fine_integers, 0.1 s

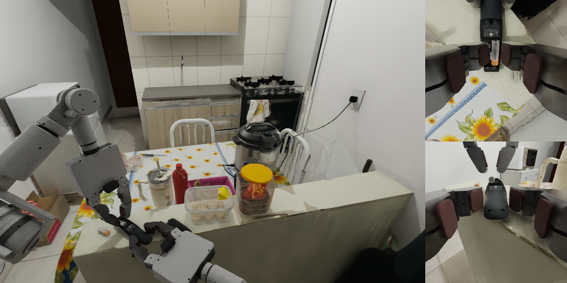R 533 262 20, 54 82 -17, 83 -55 -4, 40. L 571 341 50, -9 -15 -98, -84 55 -1, 31. Base. Camera 52 0 666, 88 0 -48, 0 -100 0
53277,26198,2009,-17918,-9254,-14752,3988,57100,34075,5045,14230,-26257,1325,3141,0,0,0

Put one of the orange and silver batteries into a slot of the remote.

53265,26199,2007,-17930,-9270,-14739,3919,56935,33743,5395,14883,-27466,143,2846,0,0,0
